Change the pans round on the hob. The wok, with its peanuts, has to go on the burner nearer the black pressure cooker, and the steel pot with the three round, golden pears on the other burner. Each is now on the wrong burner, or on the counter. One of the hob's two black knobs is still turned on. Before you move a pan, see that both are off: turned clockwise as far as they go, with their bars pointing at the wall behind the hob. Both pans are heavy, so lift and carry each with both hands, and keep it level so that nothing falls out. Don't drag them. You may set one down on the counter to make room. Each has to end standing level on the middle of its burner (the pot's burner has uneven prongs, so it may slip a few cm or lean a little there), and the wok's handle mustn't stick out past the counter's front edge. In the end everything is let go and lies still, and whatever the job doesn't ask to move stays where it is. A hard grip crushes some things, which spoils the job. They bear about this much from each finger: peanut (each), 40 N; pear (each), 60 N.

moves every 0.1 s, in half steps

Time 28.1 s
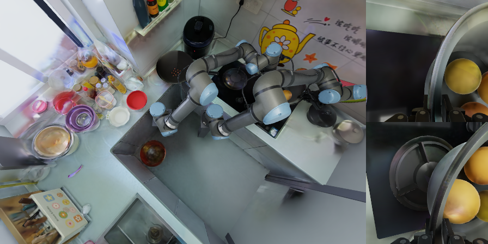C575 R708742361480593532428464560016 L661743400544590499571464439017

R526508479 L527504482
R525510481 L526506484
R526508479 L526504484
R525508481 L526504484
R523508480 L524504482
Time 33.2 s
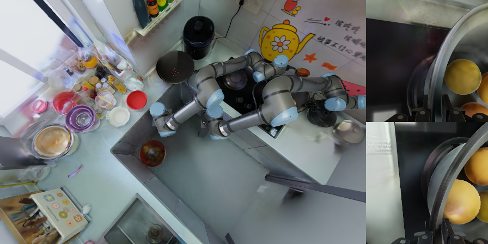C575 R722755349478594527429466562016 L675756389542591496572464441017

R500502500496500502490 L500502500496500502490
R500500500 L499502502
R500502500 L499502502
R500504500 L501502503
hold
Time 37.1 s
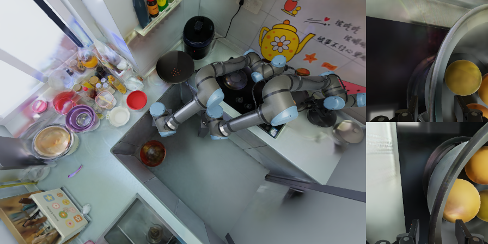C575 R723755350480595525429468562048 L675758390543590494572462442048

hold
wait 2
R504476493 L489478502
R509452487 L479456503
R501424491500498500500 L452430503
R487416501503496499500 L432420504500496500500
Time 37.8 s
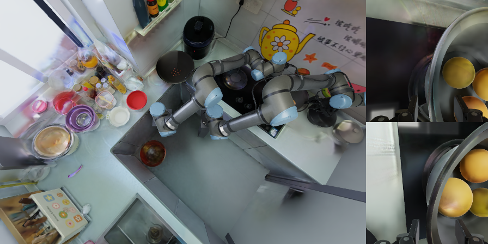C575 R723746349479595525428468562048 L670749389543590494572462442048

R462414520504492501500 L408418500498492499500
R446416533506490499500 L400422497498490499500
R431422545504488501500 L391426496499490497500
R428426545504488501500 L391426496501490498500
R427428547504488501500 L390430495501488498500
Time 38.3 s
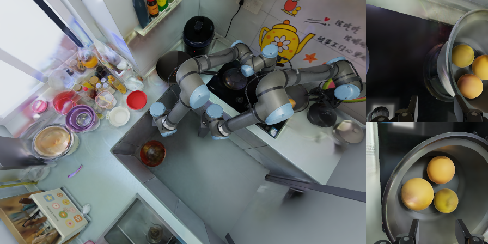C575 R710729357476593526424465555048 L646732388545589497576461448048

R427428547506488499500 L390430495501488498500
R423428549506488499500 L390432495499488497500
R423428549504488501500 L390430495499490497500
R423430549504488501500 L390432495499490497500
R426430549506488502500 L388432494500488500500
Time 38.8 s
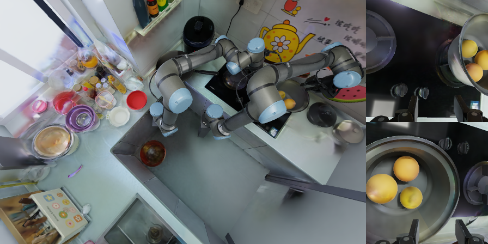C575 R692713368473592527419463546048 L620716386546589501579459454048

R425430550506488502500 L388434494500488500500
R423428549504488501500 L388434494500488500500
R424428548506488499500 L388434494501490498500
R424428548506488499500 L389432492499488497500
R426430549506488502500 L389434492499488497500
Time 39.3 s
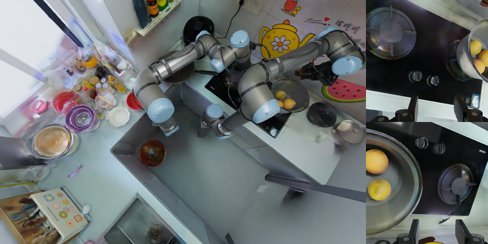C575 R675697379470591528416461536048 L595700384547588505582458462048

R425428550504488501500 L388434494498488499500
R425428550504488501500 L390434495500490500500
R423428549506488499500 L390432495500490500500
R424430548507488500500 L391434494501490498500
R425430546507488500500 L392436492499490497500
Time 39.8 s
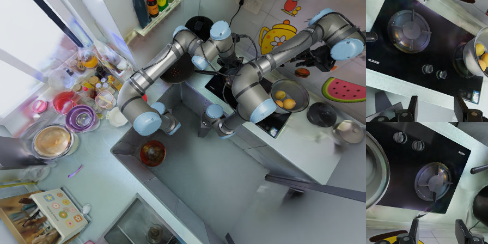C575 R658682390466590529413459526048 L569684382547588509585457469048

R454456529503492499500 L433462496501494498500
R481480514 L473486501
R500498500 L501502503
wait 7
L498502506
L489510519499496502500
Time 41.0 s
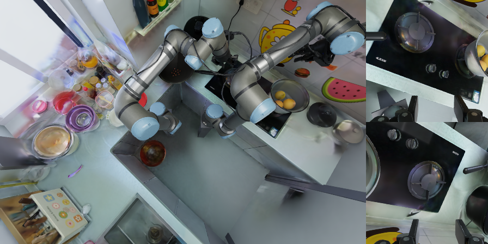C575 R654678393466589529412459524048 L563681382547587511585457470048

L476524542499494502500
L461538565498490503500
L445548584498490503500
L429558597498486503500
L411568606498484503500
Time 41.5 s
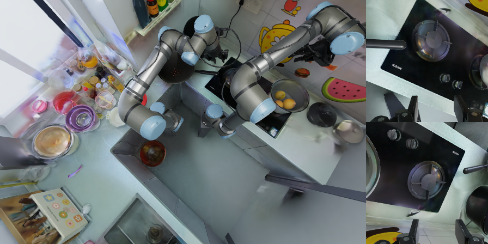C575 R654678393466589529412459524048 L552691399544589513589459478048

L395576612498482503500
L378580613496480502500
L364588608496480502500
L350590599497478501500
L341596588496476499500
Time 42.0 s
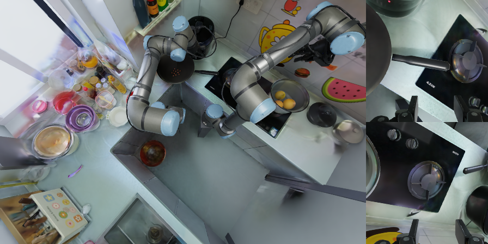C575 R654678393466589529412459524048 L521711424540590517592460494048

L333596575497474498500
L329598560498474496500
L328596543499474494500
L332596526499474494500
L340592512500474493500
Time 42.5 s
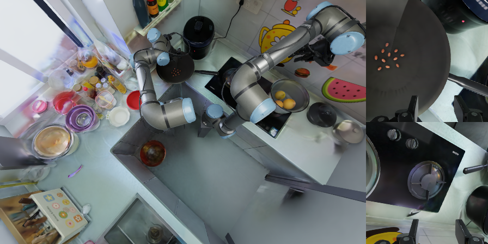C575 R654678393466589529412459524048 L482733435539589524589457514048

L349590499503474492500
L360584489504474493500
L373580481504474493500
L386574476506476495500
L401568471506478495500
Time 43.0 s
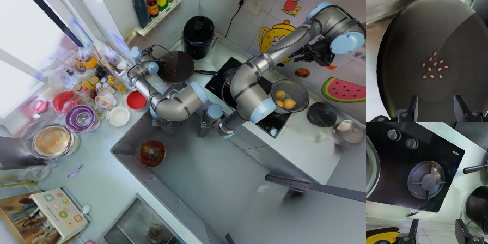C575 R654678393466589529412459524048 L452752432538586534582452530048

L415560472508480496500
L429552473506482495500
L442544475507484497500
L456536480506486499500
L470526484506490499500
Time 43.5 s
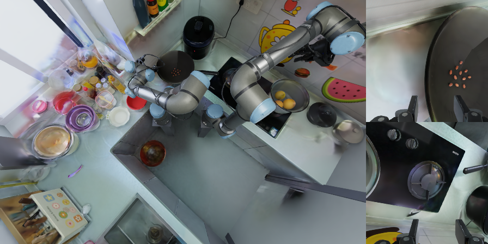C575 R654678393466589529412459524048 L438762426535583543577448538048

L482516490503494499500
L493506496
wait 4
R499504504
R498512521
R496526545501496498500
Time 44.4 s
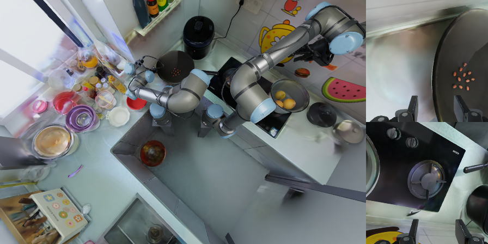C575 R653679395466590529412459523048 L436764425534583544576448539048

R492542572501492498500
R485556594502488497500
R474570613504488498500
R459582632504486498500
R442590642505484496500
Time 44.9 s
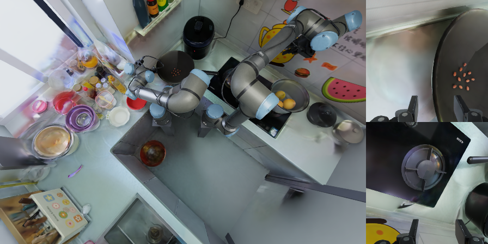C575 R648693419466590528409461514048 L436764425534583544576448539048

R422598650505482496500
R402608651507480497500
R377610649507480497500
R357616640508478498500
R337618626507478500500
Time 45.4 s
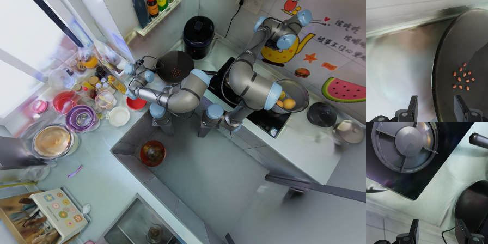C575 R622717453464589528407463497048 L436764425534583544576448539048

R322614609509478501500
R308614587508478503500
R299610564509478504500
R299604540508476506500
R302598518507478504500
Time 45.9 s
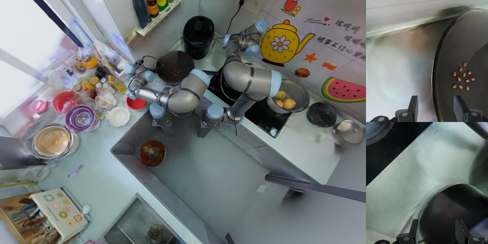C575 R577742470456586527411462477048 L436764425534583544576448539048

R311590497507478504500
R323580479505480506500
R338570465507480507500
R356560455504482508500
R376552452504484505500
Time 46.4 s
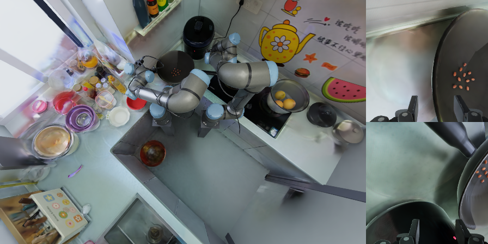C575 R539758464448582524417459461048 L436764425534583544576448539048

R397542452501486506500
R421534456502490504500
R444524465502492504500
R467516478
R487508491
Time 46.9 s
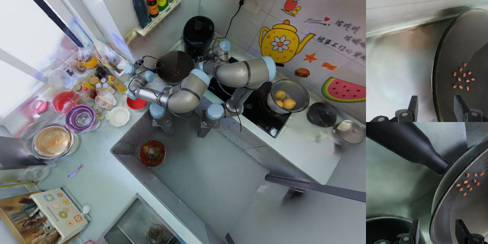C575 R524764457444580522421457455048 L436764425534583544576448539048

R497504498
hold
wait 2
R494512501493506503500 L504510505
R486520503488514504500 L509520511
R485520504489514505500 L509522511
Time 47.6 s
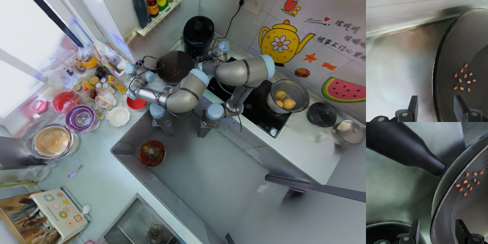C575 R523766457444580521420454461048 L437766427534583545576448539048

R485518504491514503500 L510520510
R487520505491512503500 L510520510
R484522506488514504500 L512522511
R487520505491512503500 L509520511
R487516505493512503500 L508518510
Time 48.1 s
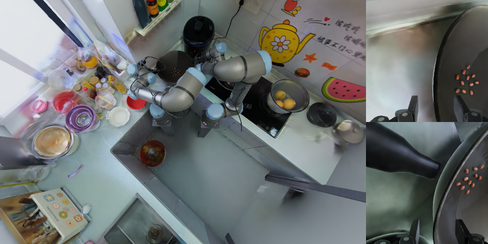C575 R519770458444580521418450473048 L439770429534583545576448539048

R488516504494508501500 L509518508
R491516503494508501500 L509516508
R491514503494506501500 L507514507
R492510504496506502500 L507512507
R492510502496504502500 L507512504
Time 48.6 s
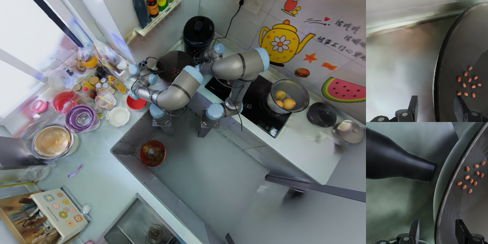C575 R517774459444580521417448480048 L440773431534583545576448539048

R493506503 L505508503
R493506503 L503506502
R495506504 L505506503
R495506504 L505508503
R494506501 L505508503
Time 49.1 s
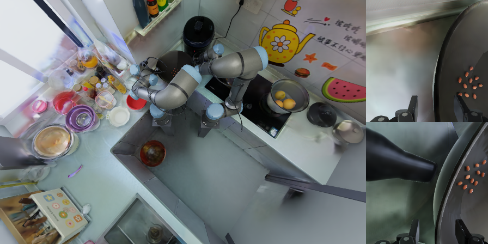C575 R516775459444580521417447481048 L441775431534583545576448539048

R494506501 L505508503
R494506501 L505506503
R496506502 L503506502
R496504502 L503504502
R496504502 L503506502
